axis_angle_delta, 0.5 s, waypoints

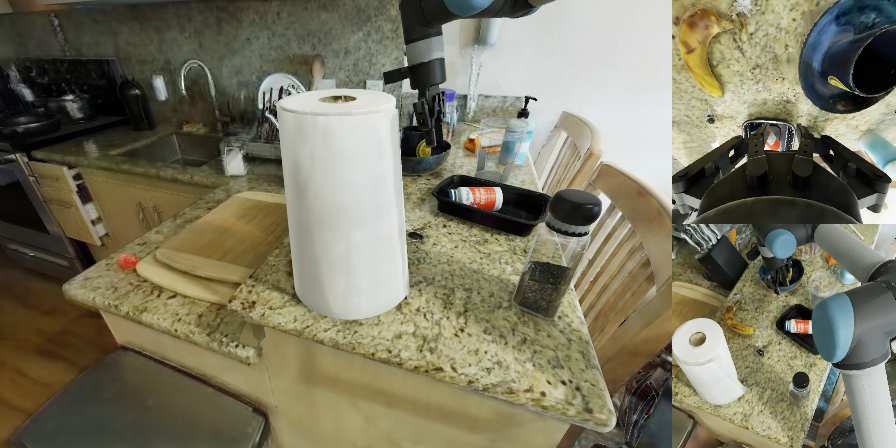R 710 108 135, -21 -13 -97, 53 -85 0, 44. Camera 136 606 355, 78 -34 -52, -41 -91 -3

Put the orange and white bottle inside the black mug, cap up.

position: -9.8 1.7 -4.0; rotation: -0.02 0.26 0.97 31.3; gripper: 5.7
